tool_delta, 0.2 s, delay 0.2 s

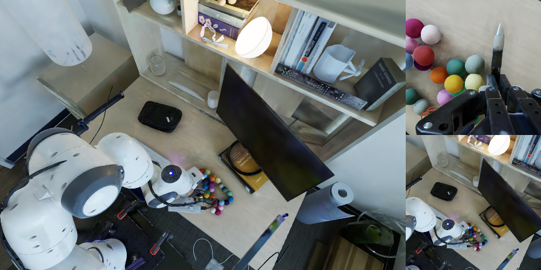R -41 1051 205, 20 98 -4, -97 20 10, 9. Camera 1076, 0 89 45, 100 0 0

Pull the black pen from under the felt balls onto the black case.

R442537415494498503491
